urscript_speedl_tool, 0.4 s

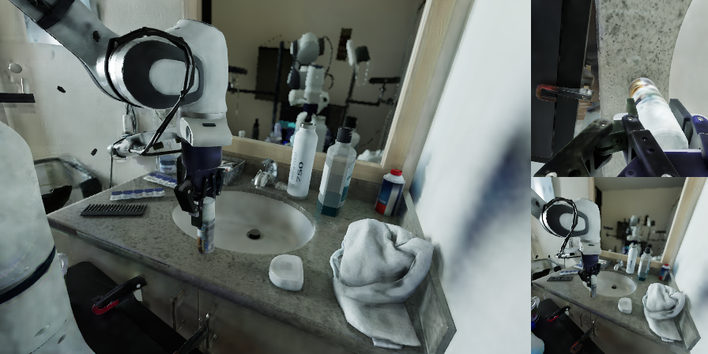R -103 288 465, 1 100 -1, 37 1 93, 36. Camera 389, 4 38 93, 100 -10 0

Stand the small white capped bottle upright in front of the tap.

speedl(in_tool([0.000, 0.000, 0.034, 0.00, 0.00, 0.00]), a=5)
rq_move(254)
